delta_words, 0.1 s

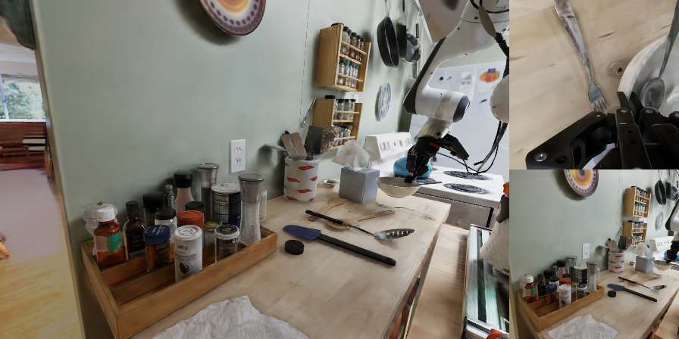R 591 209 832, -43 88 -19, -79 -47 -40, 6. Camera 331, 1 22 98, 100 -4 0

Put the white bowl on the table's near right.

R right 62 down 8 away 57 tipnear 2 ccw 4 tipleft 2 close 6
